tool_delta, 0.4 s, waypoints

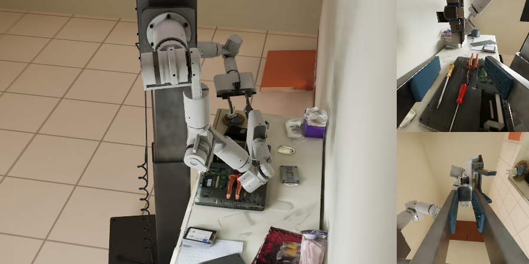R 187 1192 1818, -13 -9 99, -1 100 8, 18. L 164 1243 1912, 11 23 -97, -99 4 -11, 59. Base. Camera 1453, 0 58 82, 100 0 0

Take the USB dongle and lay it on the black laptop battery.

R500500500500500500482 L542489513502516496501 B500500500
